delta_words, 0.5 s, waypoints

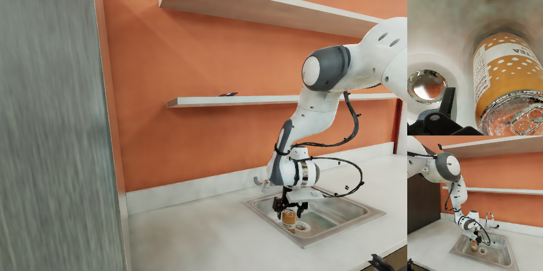R 363 517 827, -2 99 12, -100 -1 -8, 87. Camera 590, -1 15 99, 100 4 0

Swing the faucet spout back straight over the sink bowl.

R right 33 up 136 away 17 tipaway 5 ccw 8 tipleft 2 close 10
